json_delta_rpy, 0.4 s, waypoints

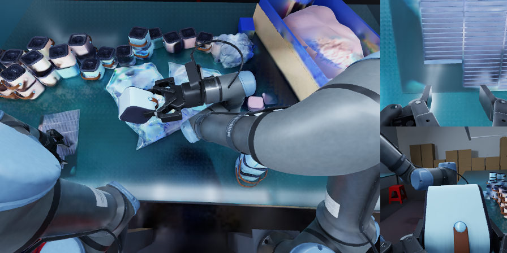R 394 140 304, -24 97 -4, 97 24 -4, 71. L 315 499 44, 3 -6 -100, 98 21 2, 59. Camera 94 -6 768, 45 2 -89, 4 -100 -1

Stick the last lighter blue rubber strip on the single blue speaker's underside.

{"right": {"rotation": {"roll": 0.1, "pitch": 0.0, "yaw": 0.0}, "grip": 0.62}, "left": {"position": {"x": -18.2, "y": 18.6, "z": -15.5}, "rotation": {"roll": 3.6, "pitch": 1.8, "yaw": 0.8}}}
